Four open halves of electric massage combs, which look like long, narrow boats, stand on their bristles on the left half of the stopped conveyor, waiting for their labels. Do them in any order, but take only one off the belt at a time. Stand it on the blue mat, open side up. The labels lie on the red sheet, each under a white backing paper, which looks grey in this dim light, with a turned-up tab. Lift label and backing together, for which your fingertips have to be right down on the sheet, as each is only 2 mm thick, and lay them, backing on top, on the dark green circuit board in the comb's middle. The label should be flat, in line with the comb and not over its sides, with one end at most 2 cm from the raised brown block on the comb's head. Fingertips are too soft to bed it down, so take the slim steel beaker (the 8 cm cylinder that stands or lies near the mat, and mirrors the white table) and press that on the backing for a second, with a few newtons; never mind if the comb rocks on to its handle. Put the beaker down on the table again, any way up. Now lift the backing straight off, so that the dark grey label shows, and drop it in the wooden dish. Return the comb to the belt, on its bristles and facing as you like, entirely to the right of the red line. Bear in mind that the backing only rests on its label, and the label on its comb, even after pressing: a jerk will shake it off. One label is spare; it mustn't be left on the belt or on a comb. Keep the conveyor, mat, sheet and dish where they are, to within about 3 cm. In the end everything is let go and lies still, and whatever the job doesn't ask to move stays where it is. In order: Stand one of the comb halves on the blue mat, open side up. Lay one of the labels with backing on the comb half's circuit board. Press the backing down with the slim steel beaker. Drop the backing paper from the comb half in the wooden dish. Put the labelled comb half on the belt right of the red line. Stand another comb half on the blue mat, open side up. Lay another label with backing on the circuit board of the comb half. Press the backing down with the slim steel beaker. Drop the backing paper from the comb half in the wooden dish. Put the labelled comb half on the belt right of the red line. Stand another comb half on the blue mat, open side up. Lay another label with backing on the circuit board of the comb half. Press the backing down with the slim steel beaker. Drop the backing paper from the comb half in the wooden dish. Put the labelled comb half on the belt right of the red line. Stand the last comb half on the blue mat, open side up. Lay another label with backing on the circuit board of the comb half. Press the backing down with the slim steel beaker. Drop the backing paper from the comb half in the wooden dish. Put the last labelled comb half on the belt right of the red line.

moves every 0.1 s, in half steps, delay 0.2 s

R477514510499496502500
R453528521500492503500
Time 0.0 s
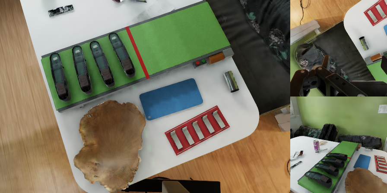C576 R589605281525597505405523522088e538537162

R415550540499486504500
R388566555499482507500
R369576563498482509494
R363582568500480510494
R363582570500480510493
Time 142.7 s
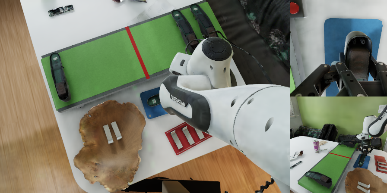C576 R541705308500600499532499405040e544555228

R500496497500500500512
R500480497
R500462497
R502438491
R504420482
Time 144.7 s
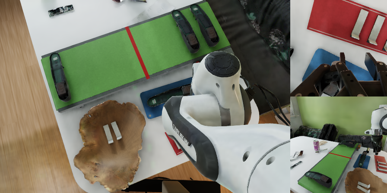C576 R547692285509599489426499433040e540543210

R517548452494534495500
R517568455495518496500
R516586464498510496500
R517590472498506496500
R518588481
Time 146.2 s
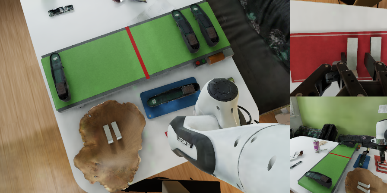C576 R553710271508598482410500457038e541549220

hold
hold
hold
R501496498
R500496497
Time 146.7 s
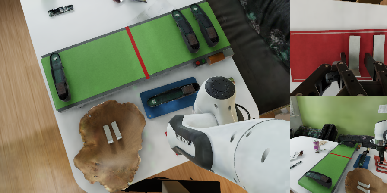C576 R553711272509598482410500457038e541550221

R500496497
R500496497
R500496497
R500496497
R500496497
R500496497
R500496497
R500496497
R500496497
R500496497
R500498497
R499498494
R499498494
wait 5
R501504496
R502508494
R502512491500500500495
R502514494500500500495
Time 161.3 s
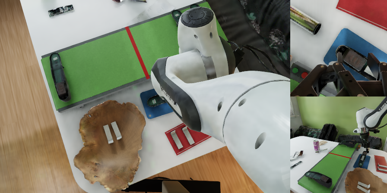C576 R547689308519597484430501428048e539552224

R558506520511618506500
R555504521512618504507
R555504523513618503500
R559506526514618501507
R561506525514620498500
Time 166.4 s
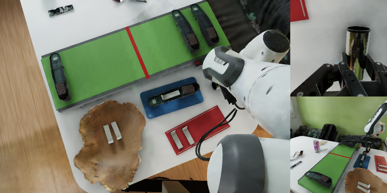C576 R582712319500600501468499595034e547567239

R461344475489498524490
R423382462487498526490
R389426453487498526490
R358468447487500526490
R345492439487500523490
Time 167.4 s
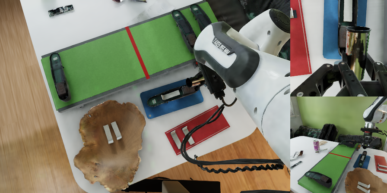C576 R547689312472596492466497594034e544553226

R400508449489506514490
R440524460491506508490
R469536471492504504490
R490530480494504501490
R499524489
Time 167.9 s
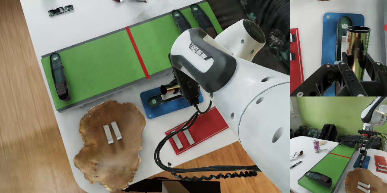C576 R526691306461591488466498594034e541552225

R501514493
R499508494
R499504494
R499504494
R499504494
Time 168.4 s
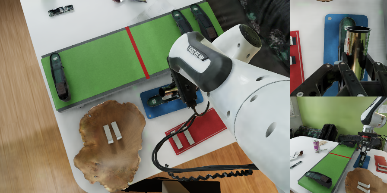C576 R525694304461591487467499594034e541553226

R499504494
R501504496
hold
hold
hold
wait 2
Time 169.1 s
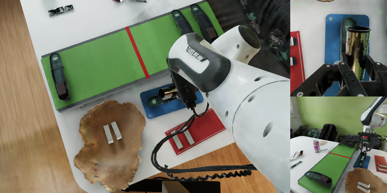C576 R525694303461591487467500595034e540553226

R500506500
R500512500
R500520500
R500524500
R499526502
R498526503
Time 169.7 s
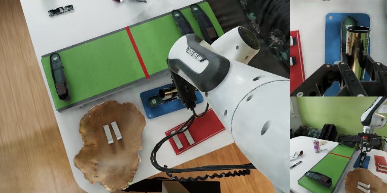C576 R526696303461591487468500595034e540554227

R498518503
R496512505
R498512503
R498512503
R498512503
R498512503
R498510503
R498510503
R498510503
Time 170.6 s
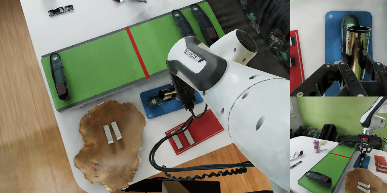C576 R526698303461591487469501595034e540555228

R498510503
R498510503
R498510503
R498510503
R499510504
R499510504
R499510504
R499510504
R499510504
R499510504
R499510504
R499492504
R499472504
R509444507501498498490
R521416509502498497490
R566420516506498487490
R605432519505500478490
R634454521504500472490
R644472524505500471490
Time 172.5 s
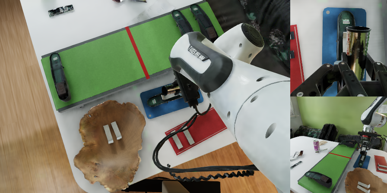C576 R530692306465593490468498595034e541553225

R647484530506500469490
R646488534506502469490
R648492538506502469490
R649496541508502468490
R639514541506502469490
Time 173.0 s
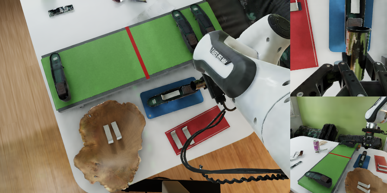C576 R557689311482598495467499595034e543552224

R628530537507502472490
R589562529502500481490
R555586521500500487490
R530586514498500493490
R517576514
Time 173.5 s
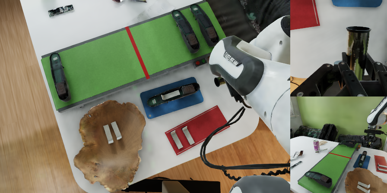C576 R579696316498600501469499595034e546557230

R509558515
R508544516
R508528516
R506518515
R506512515
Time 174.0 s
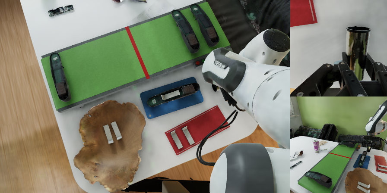C576 R581709316501600499468501595034e546565237

R504510514
R504506514
R506500512
R504496511
R504494511
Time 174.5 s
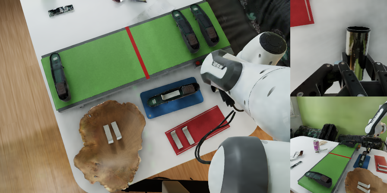C576 R581713316501600499469501595034e547567239

R504494511
R504494511
R504496508
R502496504
hold
hold
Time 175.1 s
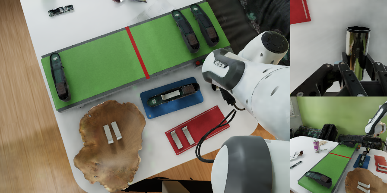C576 R581712318500600500469500595034e548567239

hold
hold
hold
hold
hold
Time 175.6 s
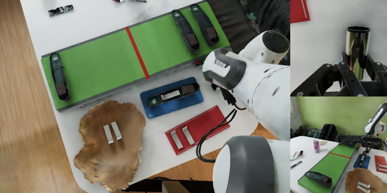C576 R581712318500600500468500595034e548567239

hold
R501498498500500500528
R503498500500500500528
R503498500500500500528
R501498498500500500522
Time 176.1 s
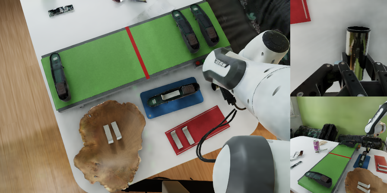C576 R581712318500600500468500595037e548567239

R501480498500500500512
R501460498
R501418498
R501380496
R471362485
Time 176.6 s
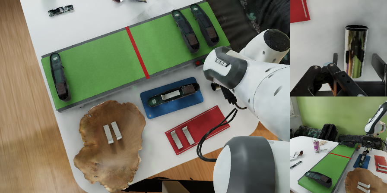C576 R581710319499600500468500595061e548566238

R440360473
R392402453
R356446437
R337480425
R336496424498504496500
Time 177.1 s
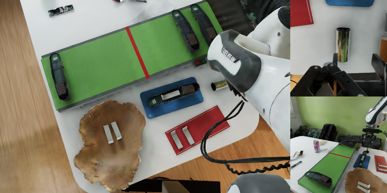C576 R573689320498600501467499594061e545555228

R339498429502504494500
R344496433504504495500
R346492437504504495500
R347490438505504497500
R370502446505504497500
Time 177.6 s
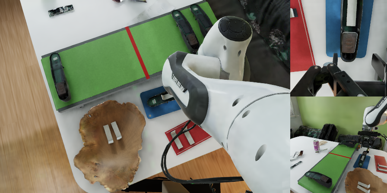C576 R542689309498600497466502594061e536549220

R392514453505504497500
R436538465505504497500
R472558478505506497500
R494566488505506497500
R504568495505504497500
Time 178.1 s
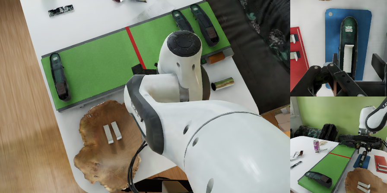C576 R518692301499600498466502594061e530548217

R501562498504504498500
R497554500506504499500
R494536501504504501500
R495522503504504501500
R495510503
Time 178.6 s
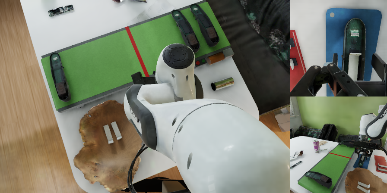C576 R519701300500600498467502594061e528551222

R493506505504504501500
R493504505504504501500
R493504505504504501500
R495504503
R497506500
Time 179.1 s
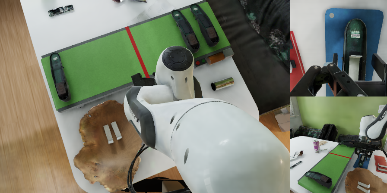C576 R519703300500600499467501594061e528552223

R498504499
R500504497
hold
hold
hold
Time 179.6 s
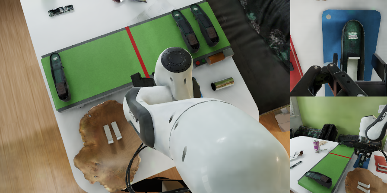C576 R518703301500600500468500595061e527553224

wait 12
R501496498500500500460
R501496498500500500460
R501496498500500500460
R501496498500500500460
R501496498500500500460
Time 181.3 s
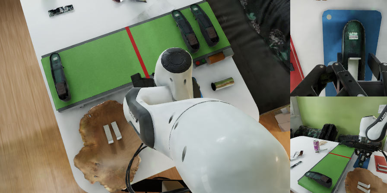C576 R518704301500600500469500595044e527553224

R501496498500500500470
R500496500500500500479
R500496500500500500482
R500480500500500500482
R501464498500500500482
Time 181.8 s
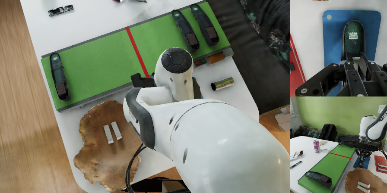C576 R518703301500600500469500595018e528552223

R501444498498492499490
R504430495498486499490
R496426479497464498490
R491426463497442498490
R473450431497426498490
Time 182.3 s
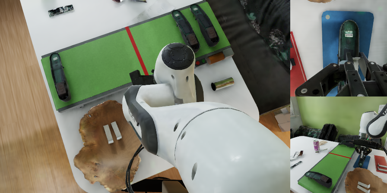C576 R517696302499600501465498594018e529549218

R457474405497418498490
R448492388497416498490
R445500383498414499490
R445502385501414498490
R445500388503412500490
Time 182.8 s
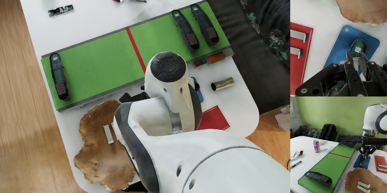C576 R509689286500600499425500566018e531542206

R444500390503412500490
R443498391503412500490
R443498394503414500490
R442496396503414500490
R444500400503414500490
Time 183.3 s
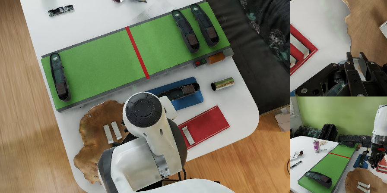C576 R499690267500600499403500523018e531539197

R443504404503412500490
R452528422503428502490
R460550438503442502490
R476564463502464501490
R485572483500478500490
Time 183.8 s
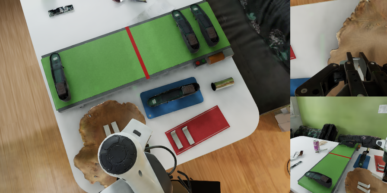C576 R489692248500600499403500474018e530538191

R488558499498488499490
R488542506497494500490
R489526511
R486514517
R485510519
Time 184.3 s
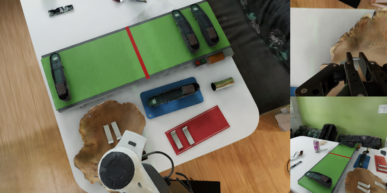C576 R488700242500600500407500463018e526540196

R486510517
R489510514
R493510509
R496508505
hold
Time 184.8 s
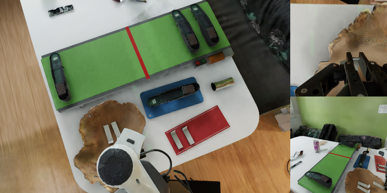C576 R487701244500600500407500463018e525541199

hold
R500496497
R500494497
R501494498
R501494498
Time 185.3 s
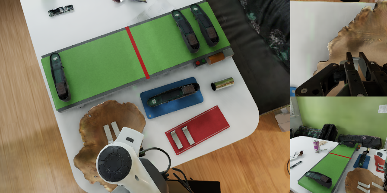C576 R486703245500600499407500462018e524541201

R503494500
R503494500
R503494500
R501496498
R502496497
R502498497
R504498495
R504500495
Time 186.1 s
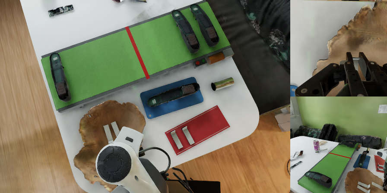C576 R486702245500600500408500462018e524541200

R504500495
R502500497
hold
hold
R500500500500500500522
R500500500500500500522
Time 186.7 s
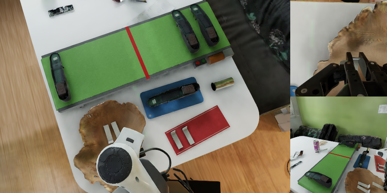C576 R486702245500600500408500462018e524541200

R500500500500500500522
R500500500500500500514
R500482500500500500505
R500464500
R515440517500490500500
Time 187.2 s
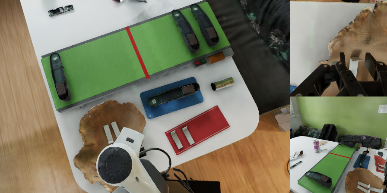C576 R486702245500600500408500462040e525541199

R528422532500476500500
R557432563500456500508
R582450590500440500508
R600470609500430500512
R604484620498426499505
